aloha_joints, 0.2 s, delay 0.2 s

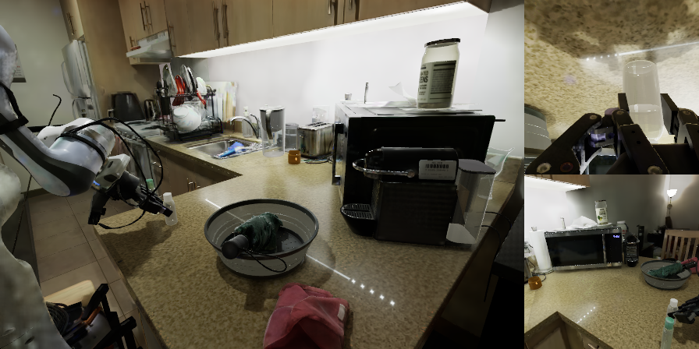R joints -15 -23 58 -163 -79 162 135, 356 217 51, 68 -16 -71, 24 97 1, 35. Camera 98 -512 400, 62 71 -33, 74 -67 -4
[-0.268, -0.396, 1.020, -2.845, -1.379, 2.824, 2.356, 0.40]

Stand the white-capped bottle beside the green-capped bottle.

[-0.261, -0.403, 1.011, -2.847, -1.382, 2.820, 2.351, 0.00]
